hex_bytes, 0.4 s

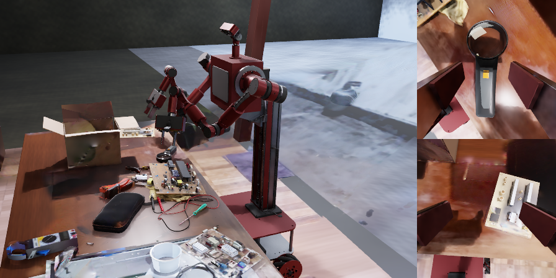R -363 699 2357, -51 84 -20, -37 0 93, 92. L -220 778 2068, -11 91 -41, -97 1 26, 58. Base. Head 0 47. Camera 851, 0 34 94, 100 0 0

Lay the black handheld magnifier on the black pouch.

80080080080080080000D7328059877BD811867619800800800800800
